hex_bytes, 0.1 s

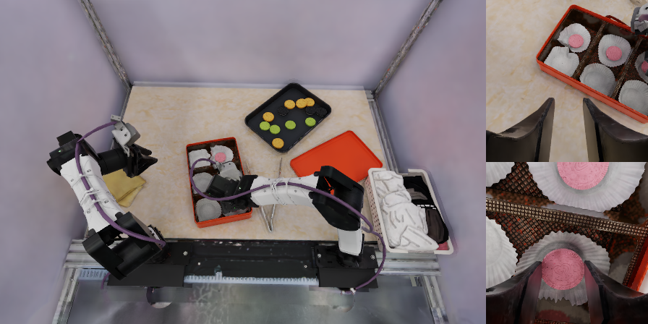R -21 898 323, -17 89 43, 93 -1 37, 43. L -264 680 390, 70 39 60, 65 1 -76, 29. Camera 932, 1 88 48, 100 -1 0

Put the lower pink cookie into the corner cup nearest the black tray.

80A7FC7FA8068078019B3800800800800800800A49
